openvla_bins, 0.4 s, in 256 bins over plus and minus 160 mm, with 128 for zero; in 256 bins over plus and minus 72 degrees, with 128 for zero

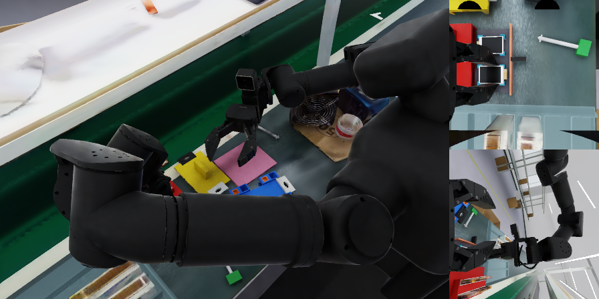R -1 27 859, -34 75 -56, -92 -15 35, 74. L -162 220 916, -2 62 78, -73 52 -43, 41. Camera 862, 0 -64 -77

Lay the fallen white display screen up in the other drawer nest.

128 128 128 128 128 128 177 128 127 129 128 128 128 127
